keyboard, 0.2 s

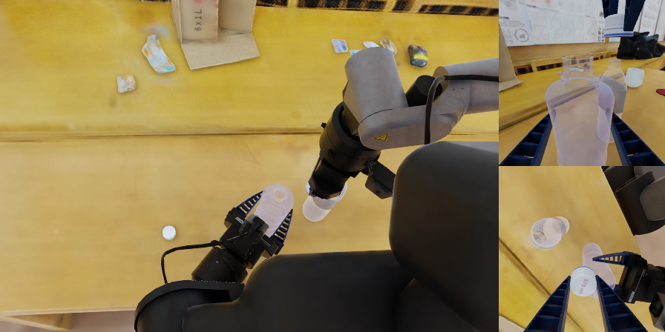R 207 671 295, 0 100 0, -43 0 -90, 33. L 148 781 293, 59 0 80, 80 0 -59, 67. Camera 958, 11 89 44, 99 -12 0

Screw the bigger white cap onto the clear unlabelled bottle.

R> a6 s3 q8 x33 L> d2 f3 s1 x41
